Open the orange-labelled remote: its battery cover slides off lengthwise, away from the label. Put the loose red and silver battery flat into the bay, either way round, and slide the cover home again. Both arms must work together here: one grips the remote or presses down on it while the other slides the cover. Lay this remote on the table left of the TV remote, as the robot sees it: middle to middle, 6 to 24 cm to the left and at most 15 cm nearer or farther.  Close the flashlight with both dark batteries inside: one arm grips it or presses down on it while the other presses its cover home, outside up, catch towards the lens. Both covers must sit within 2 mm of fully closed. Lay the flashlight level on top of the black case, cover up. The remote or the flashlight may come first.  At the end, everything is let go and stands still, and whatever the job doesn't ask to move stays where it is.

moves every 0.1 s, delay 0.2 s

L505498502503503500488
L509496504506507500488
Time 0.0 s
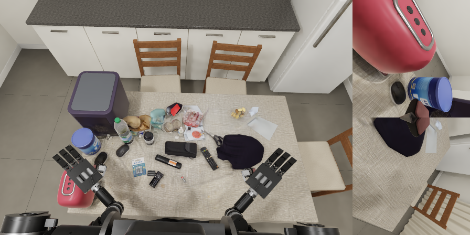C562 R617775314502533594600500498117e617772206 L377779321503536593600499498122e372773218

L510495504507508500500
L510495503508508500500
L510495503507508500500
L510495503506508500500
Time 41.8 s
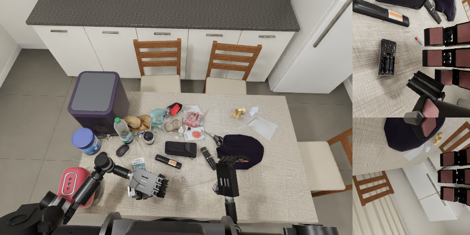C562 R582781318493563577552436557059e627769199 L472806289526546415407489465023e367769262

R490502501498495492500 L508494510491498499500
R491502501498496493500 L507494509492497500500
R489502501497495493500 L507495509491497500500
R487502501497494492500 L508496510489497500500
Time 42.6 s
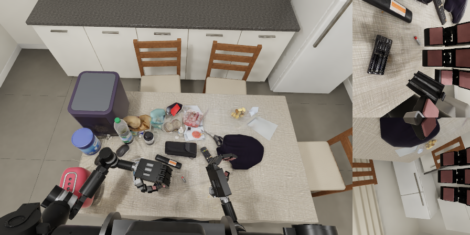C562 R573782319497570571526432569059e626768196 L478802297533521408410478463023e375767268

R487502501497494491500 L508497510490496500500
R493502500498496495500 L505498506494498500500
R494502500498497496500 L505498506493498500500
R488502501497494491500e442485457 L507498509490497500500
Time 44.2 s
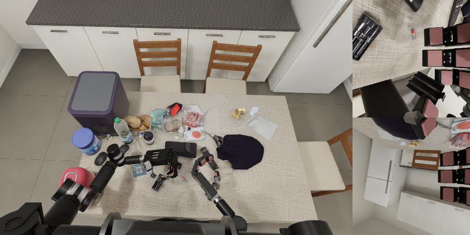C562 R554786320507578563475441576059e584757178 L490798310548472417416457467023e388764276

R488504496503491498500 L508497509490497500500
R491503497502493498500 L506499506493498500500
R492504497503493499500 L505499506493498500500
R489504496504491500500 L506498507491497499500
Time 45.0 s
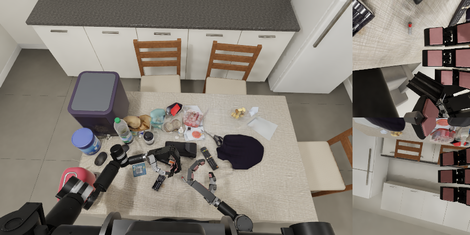C562 R545788318493571570456435562059e607765185 L495796316554452431419449473023e394762278

R489505496504490499500 L504498505494498500500
R492504497503493499500 L503499504495498500500
R492504497503493500500
R489504496504491500500
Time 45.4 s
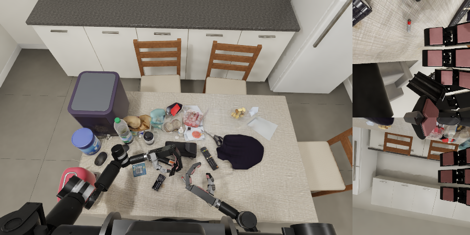C562 R540790316484567572448432552059e617767191 L497796318556446437420446475023e395762278

R489506496504490500500
R492504497503493500500
R492504498502493500500
R489504496504491500500
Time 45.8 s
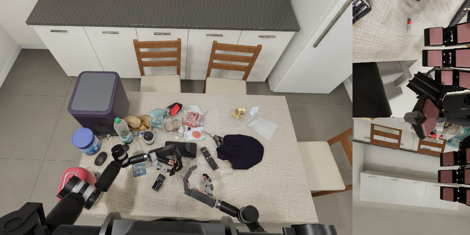C562 R536792314475563574441429540059e622769197 L497796318556446437420446475023e395762278

R489505496504491500500
R491504497503493500500
R492503498503493500500e506503517
R490504496504491500500e506503521
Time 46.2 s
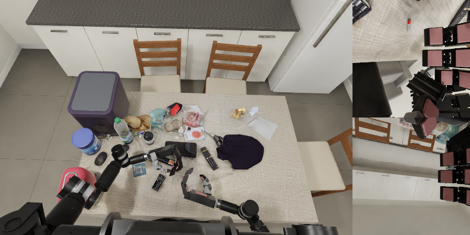C562 R531793313465559573437428528059e624770203 L497796318556446437420446475023e395762278

R489505496505490500500
R491504498503492500500
R491504498503493500500
R489504496504491500500
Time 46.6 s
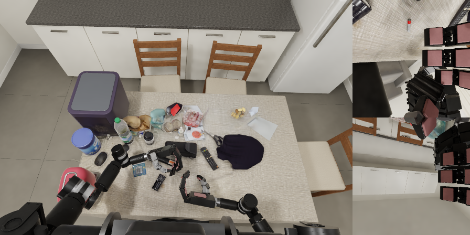C562 R526795311456554571434426515059e626771211 L497796318556446437420446475023e395762278

R488504497504490499500
R491503498503493499500
R491503498503493500500
R488504497504491500500
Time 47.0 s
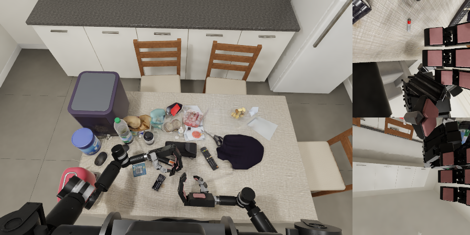C562 R522797309447551568432427502059e626772219 L497796318556446437420446475023e395762278

R488504499504491500500
R490503499503493500500
R490503500503493500500
R489503499504492500500
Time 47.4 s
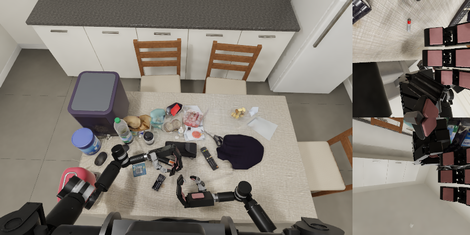C562 R517799308439547563432427489059e624773228 L497796318556446437420446475023e395762278

R490503500503493500500
R491502500502493500500
R492502501502495500500
R493502501503496500500
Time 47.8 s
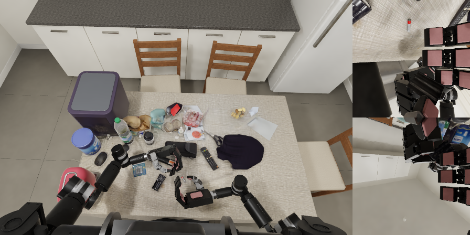C562 R513800308432545558434428478059e621773236 L497796318556446437420446475023e395762278

R493502500502495500500
R493502501502495500500
R494501501502496500500
R494501500501497500500
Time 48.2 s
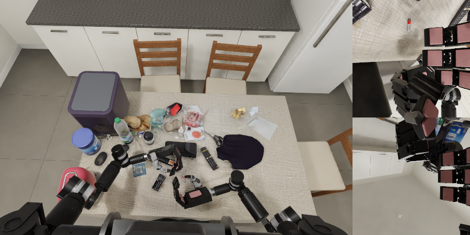C562 R509801308427543554436429470059e618772243 L497796318556446437420446475023e395762278

R495501500501497500500
R496501500501497500500
R496501500501497500500
R496501500501498500500
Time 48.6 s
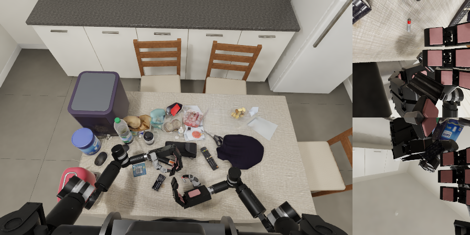C562 R507801308425542551438430466059e615771248 L497796318556446437420446475023e395762278

R497501501501498500500
R497501500
R497500500501498500500
R498500500
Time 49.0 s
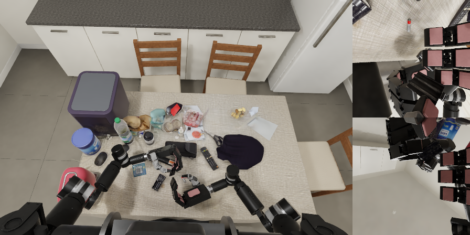C562 R506802308423541549439430462059e613771251 L497796318556446437420446475023e395762278

R497501501501499500500
R497501500501498500500
R498501500
R498500500501499500500
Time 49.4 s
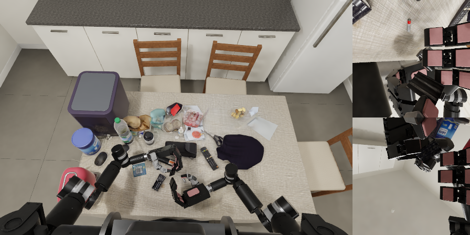C562 R505802308422540548440431460059e612770253 L497796318556446437420446475023e395762278

R497500500501498500500
R497501500
R498501500501499500500
R498501500501498500500
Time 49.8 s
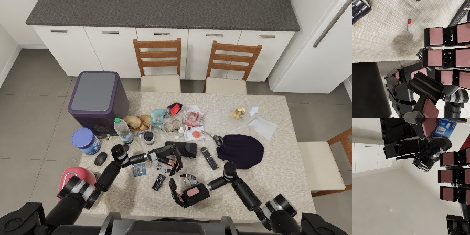C562 R504802308421540546441431458059e610769255 L497796318556446437420446475023e395762278

hold
hold
hold
hold
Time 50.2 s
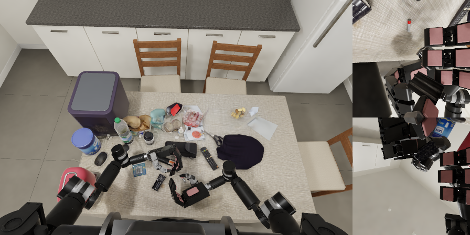C562 R503803308420539545442432456059e609769257 L497796318556446437420446475023e395762278

hold
R496498501
R493497502500499500500
R494497502
R497498501
R496499501
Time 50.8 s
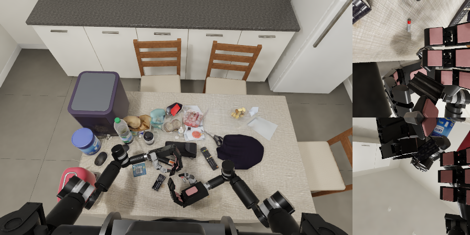C562 R502802309420539545442432456059e608768258 L497796318556446437420446475023e395762278

R495499502500499499500
R495498501
R496498501
R496498501
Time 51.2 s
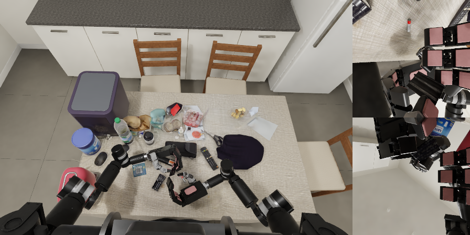C562 R500801310420540544442432455059e606768259 L497796318556446437420446475023e395762278

R496498501499499500500
R497499501
R498500502
R498500502
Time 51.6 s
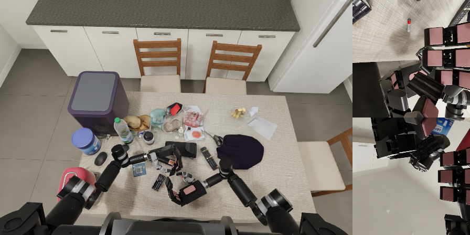C562 R498801310419540543442432455059e605767260 L497796318556446437420446475023e395762278

R498499501
R498499501
R498500502
R498500501
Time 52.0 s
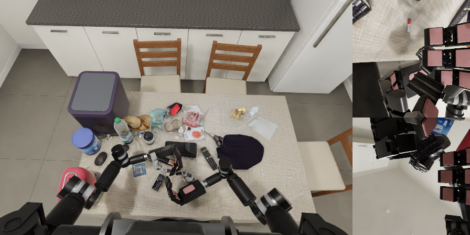C562 R497800311419540543442432455059e604767261 L497796318556446437420446475023e395762278

R498500501
R498500501
R498500501
R498501502
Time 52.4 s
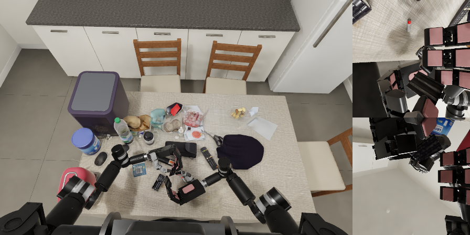C562 R496800312419540543442432455059e603767262 L497796318556446437420446475023e395762278

R499501502
R499500502
R498501502
hold
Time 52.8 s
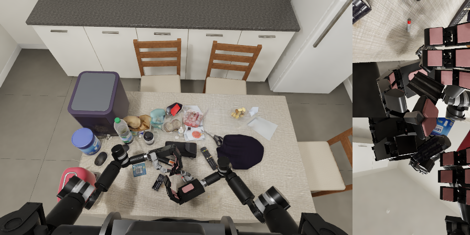C562 R496801312419540543442432455059e602766263 L497796318556446437420446475023e395762278

hold
hold
hold
hold
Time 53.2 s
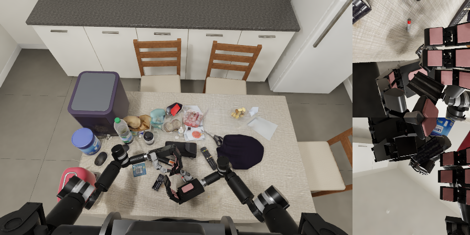C562 R496801313419540543442432455059e601766264 L497796318556446437420446475023e395762278

R500499499
R499499499
R498499499
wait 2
R499499499
